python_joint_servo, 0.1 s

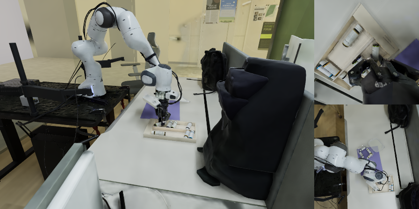R joints -29 41 4 -113 -6 152 -64, 538 -250 23, -4 0 -100, -68 73 2, 23. Camera 682 -1194 570, -16 90 -41, 98 18 0
arm.servo_j([-0.508, 0.718, 0.078, -1.966, -0.110, 2.653, -1.119])
arm.gripper.move(0.023)

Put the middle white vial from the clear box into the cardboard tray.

arm.servo_j([-0.526, 0.704, 0.093, -1.976, -0.097, 2.671, -1.154])
arm.gripper.move(0.000)
